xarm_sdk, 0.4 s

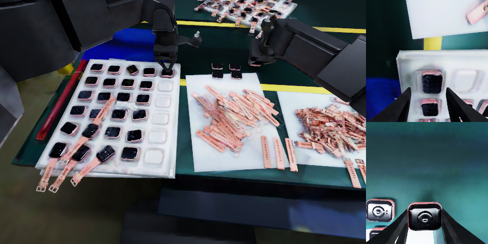R 743 -262 35, 35 -2 -94, -6 -100 0, 43. L 678 73 78, 1 -1 -100, -100 5 -1, 48. Base. Camera 219 26 464, 51 0 -86, 0 -100 0
right.set_servo_cartesian([743.3, -261.7, 34.8, -179.8, -20.6, -3.7])
right.set_gripper_position(362)
left.set_servo_cartesian([678.1, 73.3, 78.0, -179.5, -0.5, -92.7])
left.set_gripper_position(411)
base.move(0.0, 0.0, 0.0)

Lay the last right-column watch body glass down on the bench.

right.set_servo_cartesian([743.8, -261.7, 23.0, -179.9, -20.6, -3.6])
right.set_gripper_position(273)
left.set_servo_cartesian([677.0, 79.9, 61.3, -179.6, -0.6, -93.7])
left.set_gripper_position(422)
